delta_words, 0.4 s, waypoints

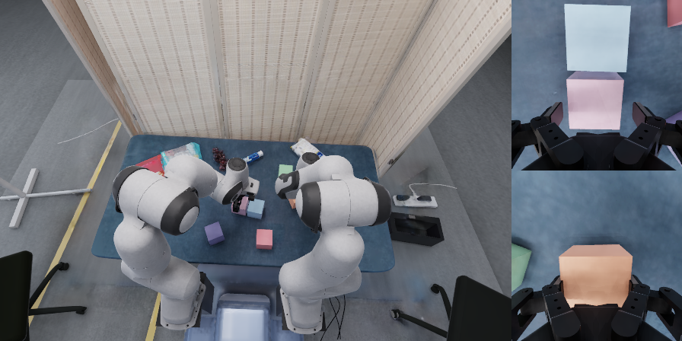R 225 1154 574, 0 100 0, 32 0 -95, 64. L -56 1150 542, -1 100 0, -20 0 -98, 85. Camera 1231, 2 85 53, 100 -2 0

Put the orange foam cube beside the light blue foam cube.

R left 82 up 10 near 49 cw 18 close 16 L left 56 up 24 near 74 ccw 14 tipleft 6
